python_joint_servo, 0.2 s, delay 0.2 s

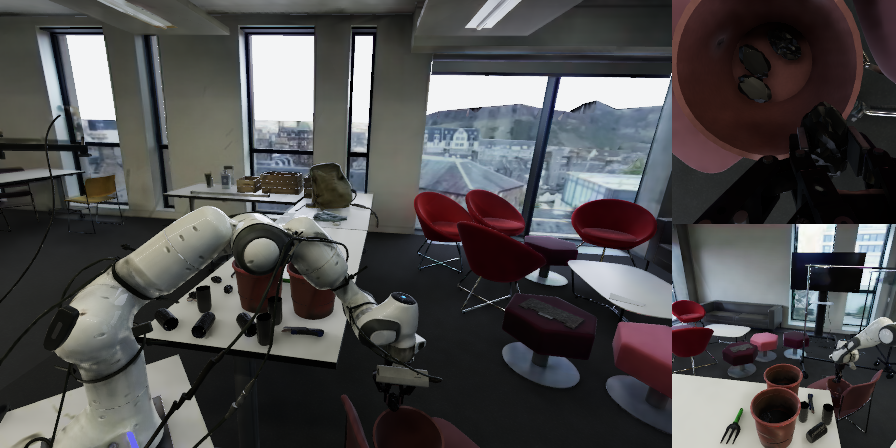R joints -15 54 -2 -90 5 144 -68, 654 -195 -38, 0 1 -100, -75 67 0, 31. Camera 38 -740 735, 56 78 -28, 82 -57 3
arm.servo_j([-0.254, 0.949, -0.039, -1.575, 0.091, 2.519, -1.190])
arm.gripper.move(0.031)

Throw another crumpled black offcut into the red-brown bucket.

arm.servo_j([-0.304, 1.086, -0.051, -1.374, 0.079, 2.449, -1.229])
arm.gripper.move(0.000)
